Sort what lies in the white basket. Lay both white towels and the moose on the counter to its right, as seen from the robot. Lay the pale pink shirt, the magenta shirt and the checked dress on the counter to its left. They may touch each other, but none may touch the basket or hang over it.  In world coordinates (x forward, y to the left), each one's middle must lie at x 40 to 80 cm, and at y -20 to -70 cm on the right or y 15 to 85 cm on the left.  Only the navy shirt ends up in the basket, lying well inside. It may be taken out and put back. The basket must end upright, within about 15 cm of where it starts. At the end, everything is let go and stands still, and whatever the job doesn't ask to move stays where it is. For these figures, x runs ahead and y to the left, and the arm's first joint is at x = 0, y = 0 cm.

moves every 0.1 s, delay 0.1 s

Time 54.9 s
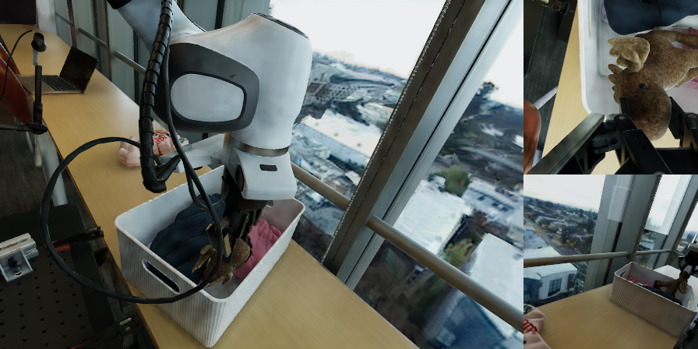C529 R506585333501600502548498587037e406461303

R500435509498503501490
R505429512497503502490
R504444509497503501490
R502462504497503501490
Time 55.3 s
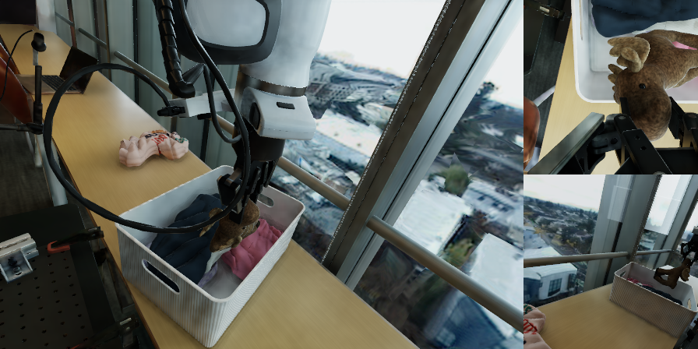C529 R507567338501600503548497587037e401458299

R498481498497503501490
R496491494496503501490
R496493494496502501490
R496493494496502501490
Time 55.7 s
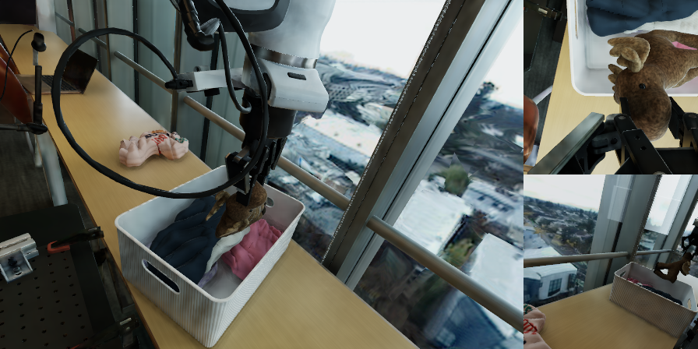C529 R508562339501600503549497587037e400458299

R497493496497502501490
R498493498
R499495498
R500497498
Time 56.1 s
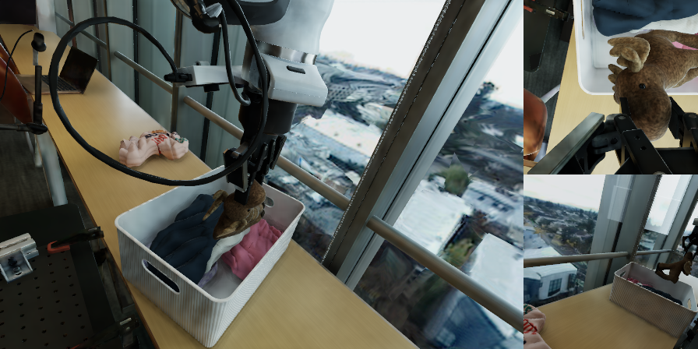C529 R507561338500600500550500586037e400458299

hold
hold
hold
hold
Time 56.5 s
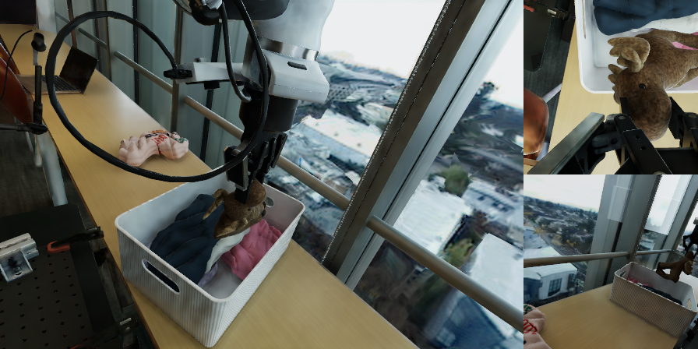C529 R507560338500600500551500586037e399458298

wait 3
R510496492499498494490
R520492483498497487490
R529487475497495481490
R530485471497495478490
R529486469497495477490
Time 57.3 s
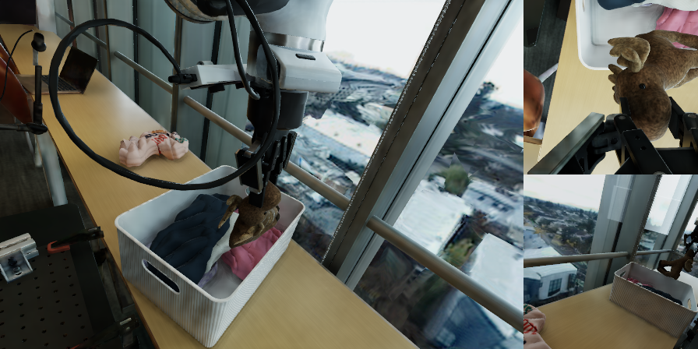C529 R514557333512599496547498588037e398457297

R528487469497495477490
R528492469497495478490
R529497469497495480490
R530503469497496482490
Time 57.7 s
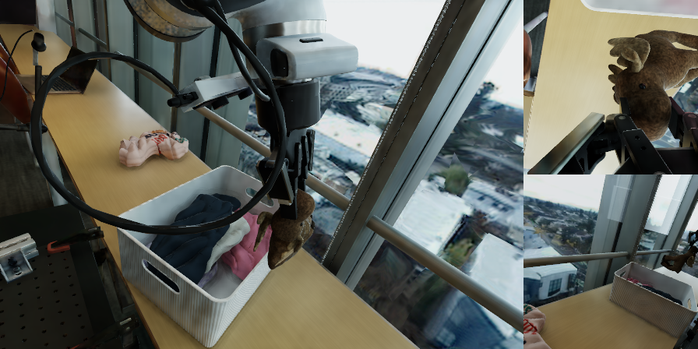C529 R525553323534594491542494591036e396456293

R531508470498496484490
R532513471498496486490
R534517471498497488490
R536522472497498489490
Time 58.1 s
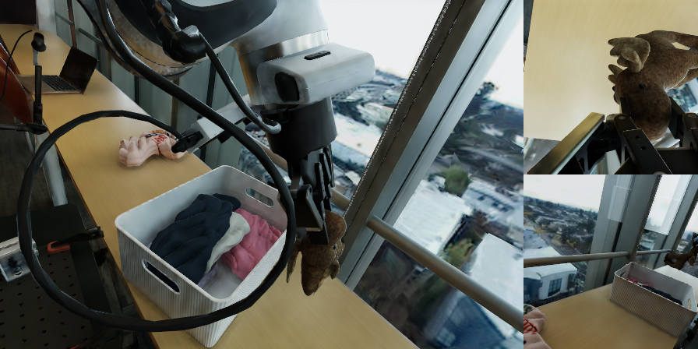C529 R533553313548587489537491592036e397456292

R537525473497498490490
R538527474497498491490
R540528474497498492490
R542526474497498493490
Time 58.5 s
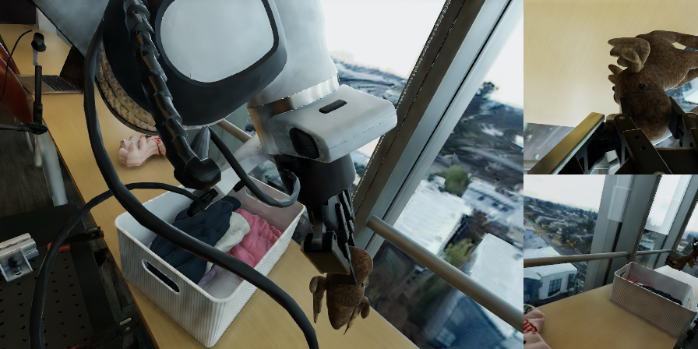C529 R541559304556582487535491593036e404459295

R544526474497498494490
R546526474497497495490
R547526474497497496490
R547527476497497497490
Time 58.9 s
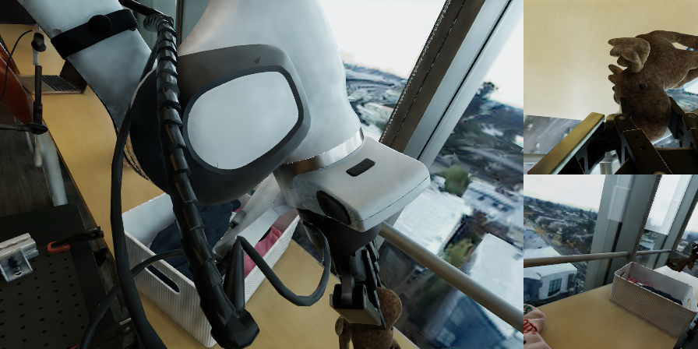C529 R551566296559579485535491593036e413463298

R547528477497497498490
R547529478498497498490
R547530478498497499490
R548530478498497500490
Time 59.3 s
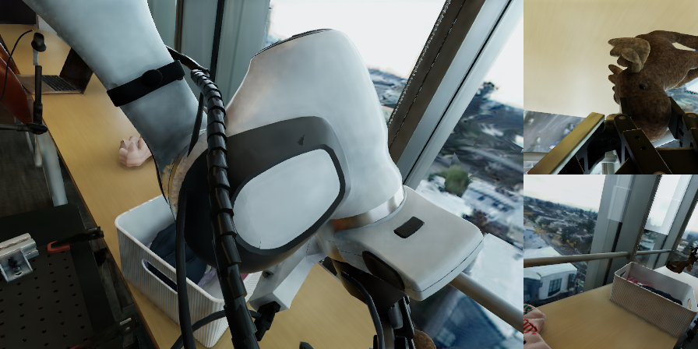C529 R561573288560579483534494594036e424470299

R548531478498497501490
R548531478499498502490
R547533477499498503490
R547533478499498503490
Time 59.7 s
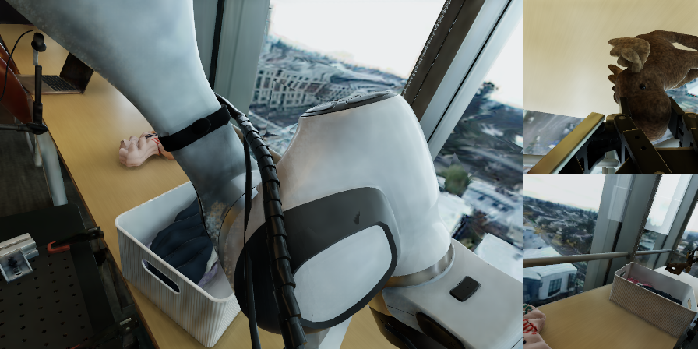C529 R571580282558579482533497594036e434478297

R546534478499498503490
R546536479
R545539480500499502490
R540544483
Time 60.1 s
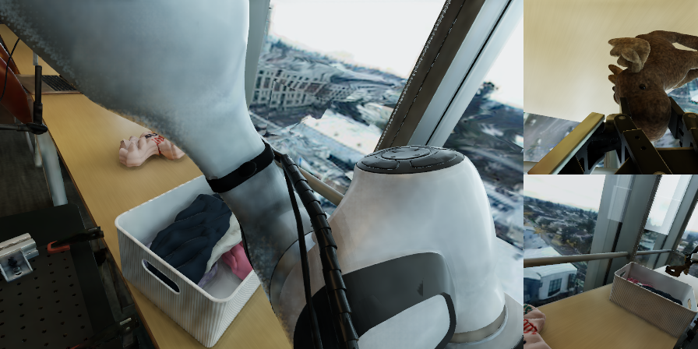C529 R581587275556581481533500594036e442487293

R536548486
R519548494
R503547501
R487541506
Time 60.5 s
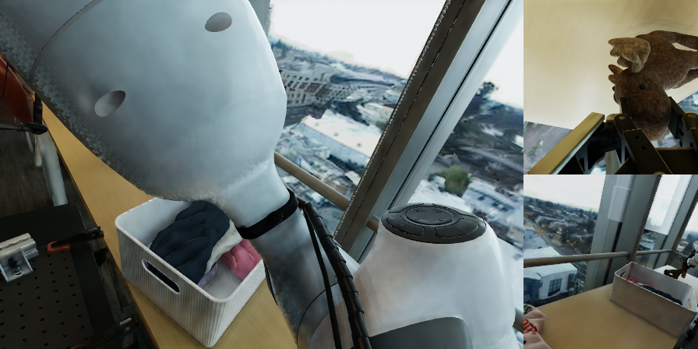C529 R587599272554582480533502594036e449498291

R477535509
R464543512
R455551514502501502490
R458550513502501504490
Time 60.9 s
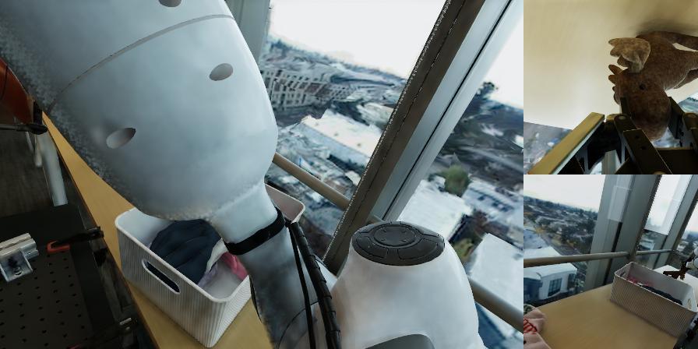C529 R586602273559579480531501595036e450499293

R455556514503501506490
R456559513503501506490
R458559512503501506490
R466549507502501504490
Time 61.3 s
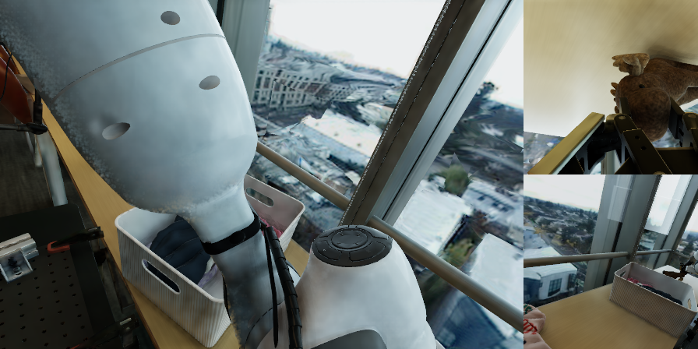C529 R578609277557580481531501595036e449498298

R474539503501501502490
R480531499
R483527499
R484525499
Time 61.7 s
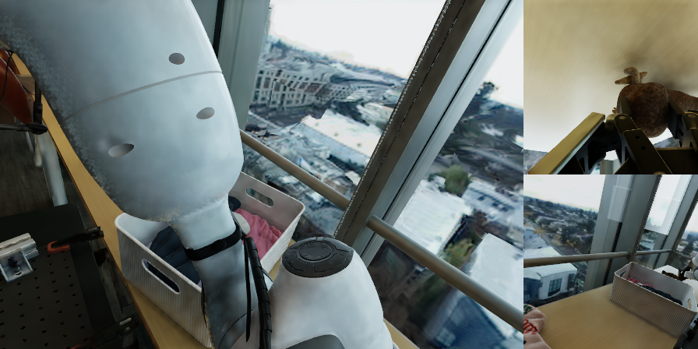C529 R572617279556581481530501595036e449500301

R485523498
R486522498
R486522498
R486521498
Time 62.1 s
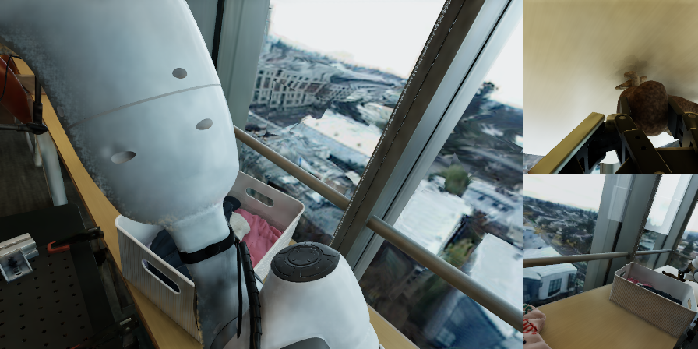C529 R570620280556581481530501595036e449501302

R488519498502502501517
R489517498502502501517
R491515497502502500517
R492513497502502500510
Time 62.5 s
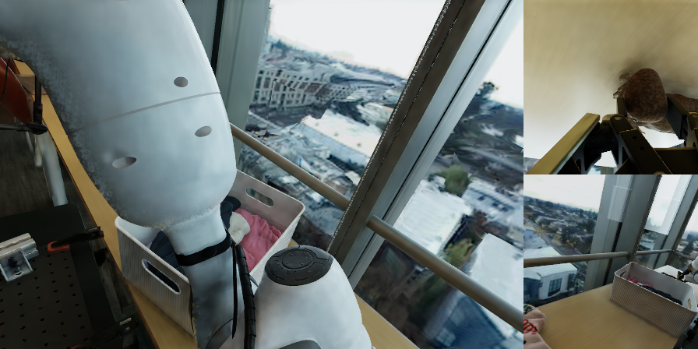C529 R569622280555581481531502595047e450501303

R494511498
R494509498
R495508499
R497505499
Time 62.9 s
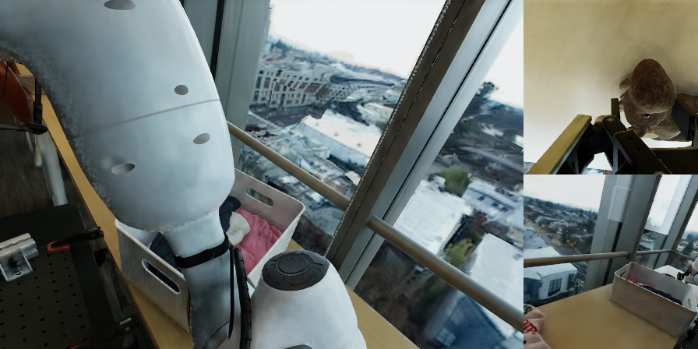C529 R567624279554582481532501595053e450502303

R498503499
hold
hold
hold
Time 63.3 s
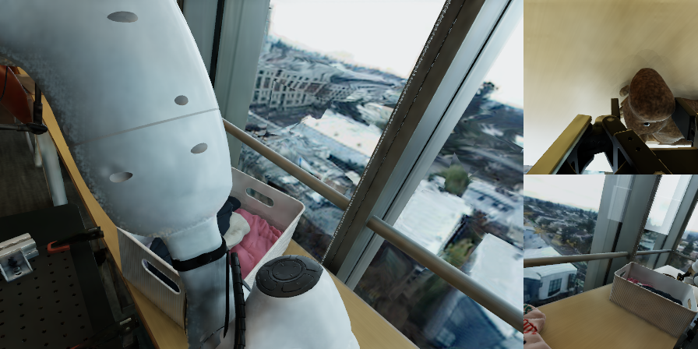C529 R567625279555582481532500595053e450502303

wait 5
R488481505
R476462509500499501500
R465447519499497503505
R457436528498496506505
R454437534497494509509
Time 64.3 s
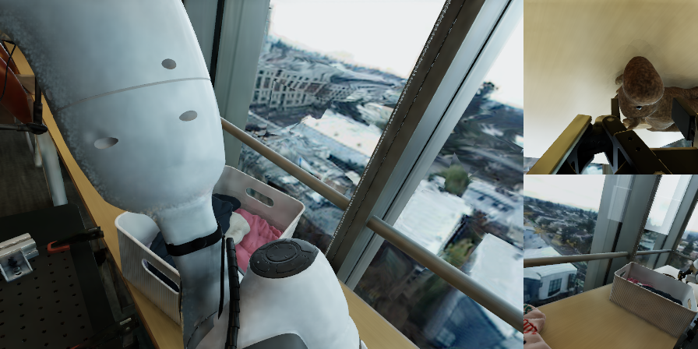C529 R564617282556581482531499595055e446496305

R452442536496493511505
R454452535496492511506
R457461532496492511500
R459470530496492511500
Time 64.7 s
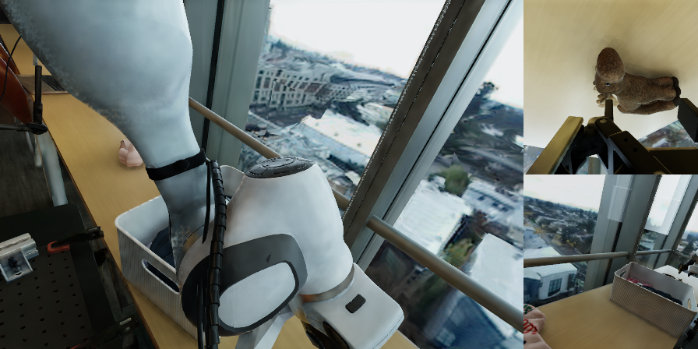C529 R556601294552584484526503597063e435481307

R462476530496491511500
R463480532496491510500
R464482534496491510500
R464485536497491510500
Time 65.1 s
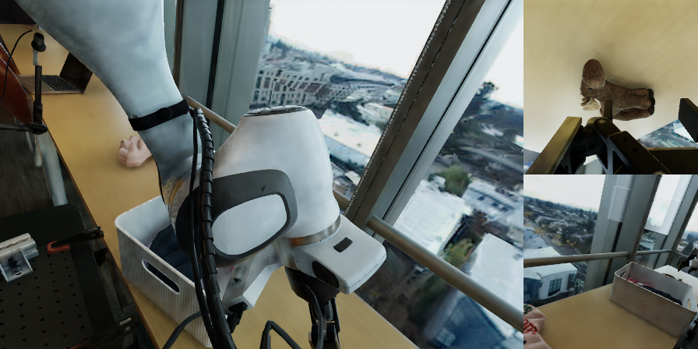C529 R548594304546588485518507598064e426473308

R464486537497491509500
R464487537497490509505
R464488536497490509505
R465490536497490509500
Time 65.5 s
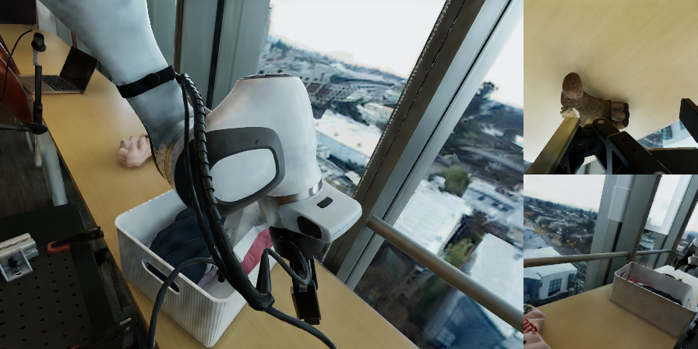C529 R540592316540591488510509599068e420469308

R465490536497490509500
R466491536497490509500
R466491536498491509500
R467492536498491509500
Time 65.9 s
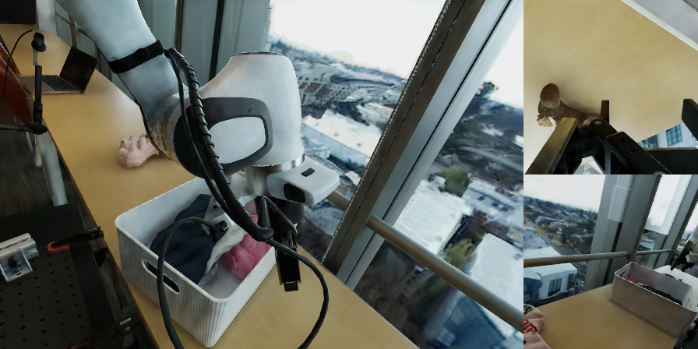C529 R531590328534593489500511599069e416467308

R467492536499490509500
R467492536499490509500
R467492536499489509500
R467491536499489510500
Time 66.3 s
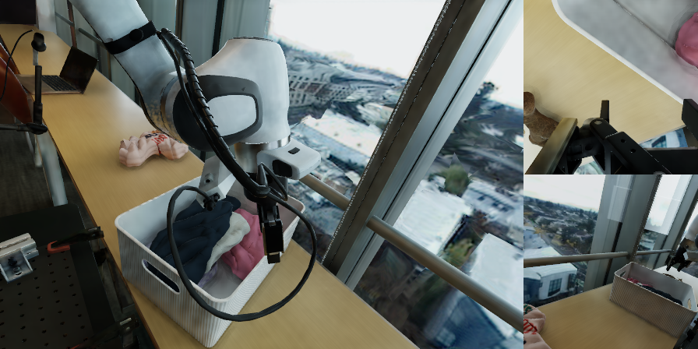C529 R523590340528596492490511599069e413465309

R468491537499489510500
R470490537499488510500
R472490538499487510500
R474490538499487511500
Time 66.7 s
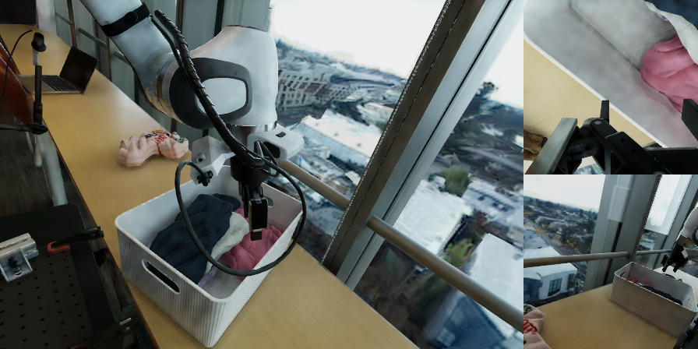C529 R514589352520598495479510597069e411464310

R474490539499486511500
R477491537500486511500
R480492533500487510500
R484494527500489509500
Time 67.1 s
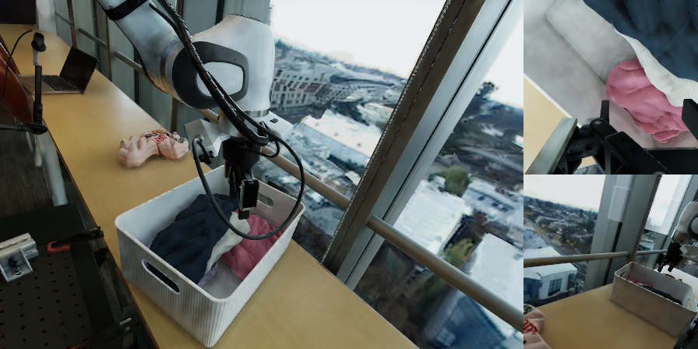C529 R506587364511599498465506594069e410464311

R491496518499492506500
R494497515499493505500
R496498514499494505500
R496499514500495505500
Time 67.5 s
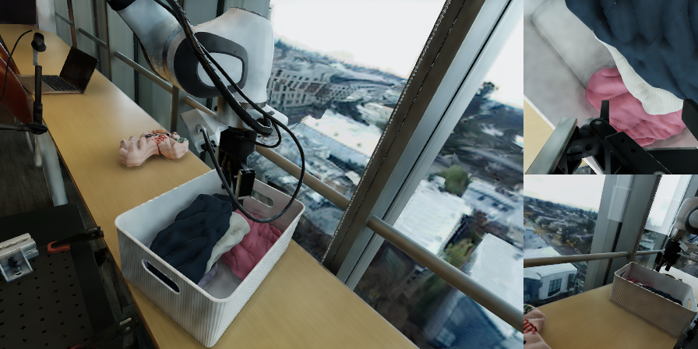C529 R501586369506600499458504591069e409464312

R497499514500495505500
R497500513500495505500
R498500512499496504500
R498500512499496504500
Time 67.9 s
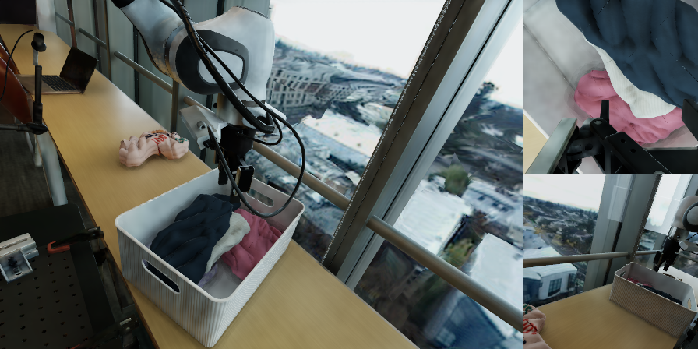C529 R499586372503600500454501589069e410465313

R498499511499496504500
R499499509499497504500
R501499506499498503500
R503500504
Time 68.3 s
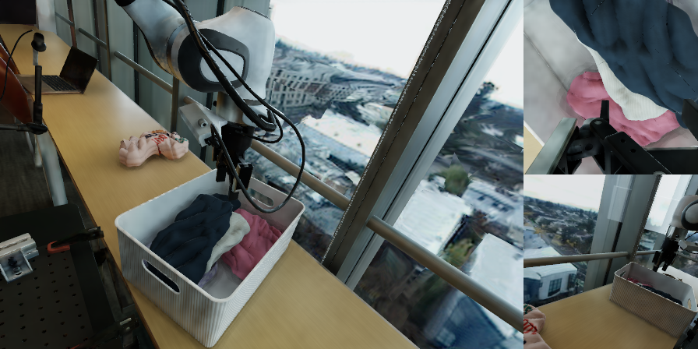C529 R498585374501600500452500588069e410465314

R503500504
R503500503
R503500503
R503500503
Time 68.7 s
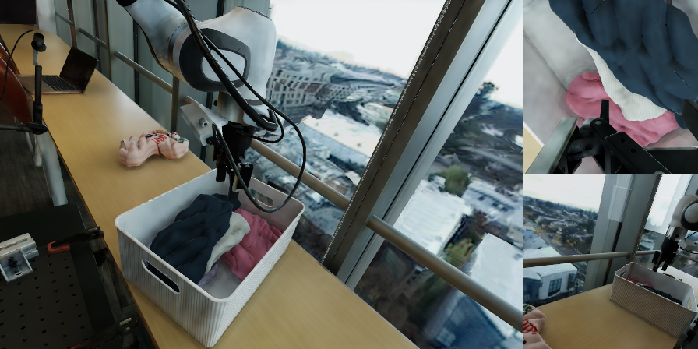C529 R498585375500600500451500587069e410465314

R502500503
R501500502
hold
hold
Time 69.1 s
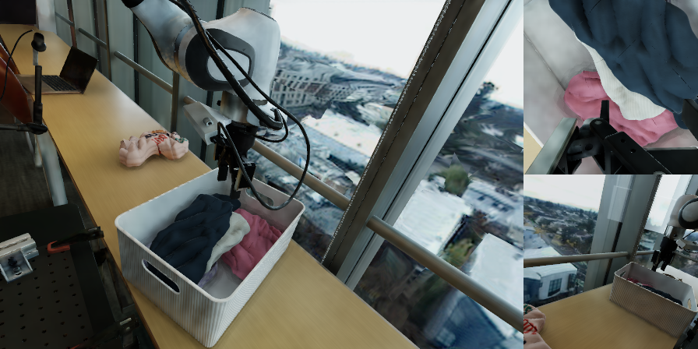C529 R499585376499600499451500587069e411466315

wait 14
R495511499
R491522498
R488533498
R487541499
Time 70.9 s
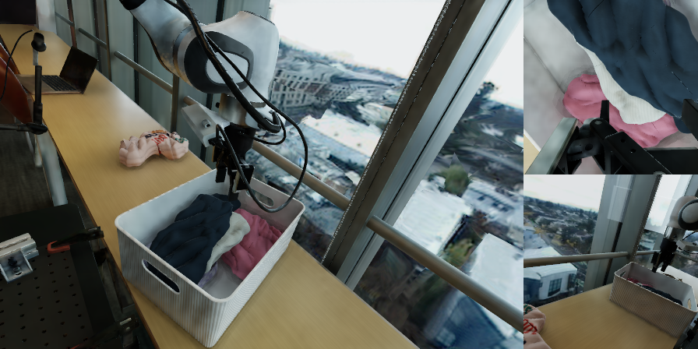C529 R497588375498600499451500587069e412466315

R489545501
R490546502501500498500
R495535502
R498531503
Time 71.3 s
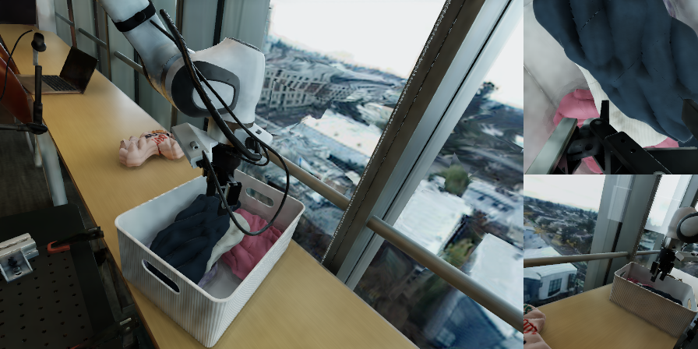C529 R493599374498600499450500586069e413468317

R500527503
R501526504
R501524504
R502522504
